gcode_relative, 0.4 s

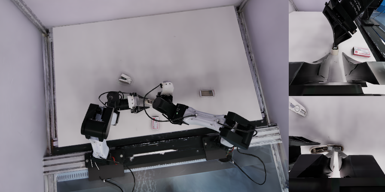R 254 -15 40, 65 16 -74, 4 -98 -18, 11. L 252 56 47, 0 -100 -10, -100 -1 2, 37. Camera 61 96 1163, 20 -3 -98, -14 -99 0

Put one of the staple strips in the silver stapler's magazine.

T1 G91 G1 X0.1 Y-1.5 Z-0.4 A-0.4 B0.0 C-0.1 S5.8
T2 G91 G1 X0.0 Y0.0 Z0.0 A0.0 B0.0 C0.0 S38.0
